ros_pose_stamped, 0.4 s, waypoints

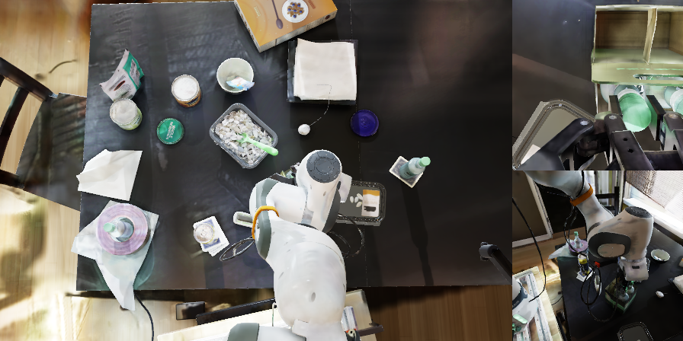R 420 -187 156, 0 0 -100, 95 31 0, 27. Camera 283 -24 1352, 18 -4 -98, -20 -98 0
pose: {position: {x: 0.4200, y: -0.1870, z: 0.1558}, orientation: {x: -0.589, y: -0.808, z: -0.001, w: 0.002}}
gripper: {position: 0.0269}

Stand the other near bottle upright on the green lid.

pose: {position: {x: 0.4200, y: -0.1873, z: 0.1813}, orientation: {x: -0.587, y: -0.809, z: 0.000, w: 0.001}}
gripper: {position: 0.0000}
